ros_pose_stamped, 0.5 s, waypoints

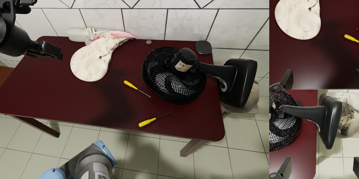R 378 -354 422, 50 2 -87, 2 -100 -1, 88. L 367 362 421, 47 2 -88, -1 -100 -2, 88. Camera 66 3 742, 52 15 -84, 15 -99 -8
right_pose: {position: {x: 0.3776, y: -0.3543, z: 0.4217}, orientation: {x: -0.966, y: -0.010, z: -0.256, w: 0.006}}
right_gripper: {position: 0.0876}
left_pose: {position: {x: 0.3674, y: 0.3620, z: 0.4210}, orientation: {x: -0.969, y: 0.008, z: -0.245, w: 0.010}}
left_gripper: {position: 0.0876}

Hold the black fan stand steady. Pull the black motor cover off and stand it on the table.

right_pose: {position: {x: 0.4184, y: -0.3467, z: 0.3906}, orientation: {x: -0.957, y: -0.110, z: -0.264, w: 0.042}}
left_pose: {position: {x: 0.4036, y: 0.2856, z: 0.4055}, orientation: {x: -0.962, y: 0.107, z: -0.251, w: -0.016}}
